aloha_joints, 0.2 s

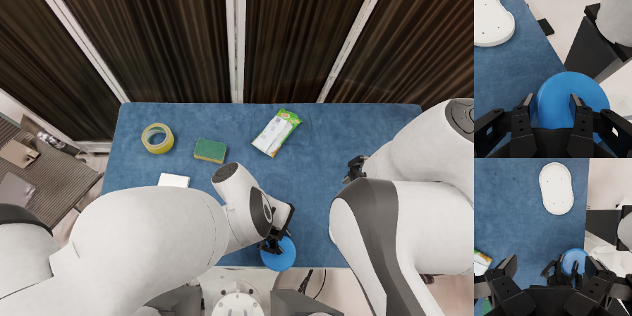R joints -1 -42 1 -154 0 112 45, 322 -251 306, -2 -2 -100, -100 0 2, 85. L joints -22 17 -23 -142 -65 145 84, 259 -140 60, -37 -50 -78, -89 45 13, 43. Camera 194 -12 846, 38 2 -92, 3 -100 0
[-0.390, 0.295, -0.394, -2.476, -1.128, 2.526, 1.461, 0.51, -0.011, -0.726, 0.019, -2.694, -0.002, 1.953, 0.787, 1.00]

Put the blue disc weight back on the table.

[-0.390, 0.354, -0.395, -2.454, -1.149, 2.553, 1.505, 0.04, -0.011, -0.726, 0.019, -2.694, -0.002, 1.953, 0.787, 1.00]
